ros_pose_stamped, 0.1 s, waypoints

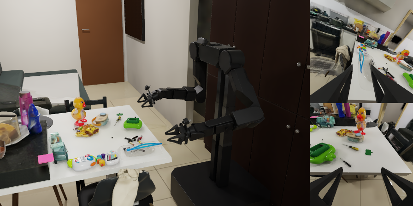R 439 -238 82, 93 -1 -37, -1 -100 1, 99. L 489 399 126, 99 -9 -6, -6 -93 36, 44. Camera 1034 1684 820, -32 -88 -34, -94 34 0
right_pose: {position: {x: 0.4385, y: -0.2382, z: 0.0821}, orientation: {x: 0.828, y: -0.001, z: 0.561, w: 0.005}}
right_gripper: {position: 0.0990}
left_pose: {position: {x: 0.4889, y: 0.3985, z: 0.1258}, orientation: {x: 0.722, y: 0.103, z: 0.667, w: 0.154}}
left_gripper: {position: 0.0439}

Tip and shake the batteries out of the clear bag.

left_pose: {position: {x: 0.4766, y: 0.3881, z: 0.0918}, orientation: {x: 0.710, y: 0.117, z: 0.676, w: 0.159}}
left_gripper: {position: 0.0450}
